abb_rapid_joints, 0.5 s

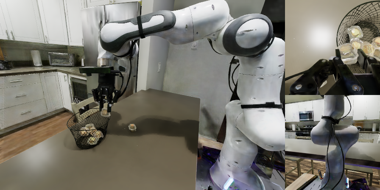R joints 18 12 -7 -97 21 102 88, 571 202 159, -16 29 -94, 98 15 -12, 37. Camera 223 559 408, 40 -85 -34, -89 -44 7
MoveAbsJ [18.1,12.4,-7.0,-97.0,20.9,102.4,88.3], vmax, fine, tool0;
g_MoveTo 37.3;

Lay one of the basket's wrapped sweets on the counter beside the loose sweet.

MoveAbsJ [15.5,2.6,-8.2,-110.2,17.2,98.4,66.0], vmax, fine, tool0;
g_MoveTo 37.0;
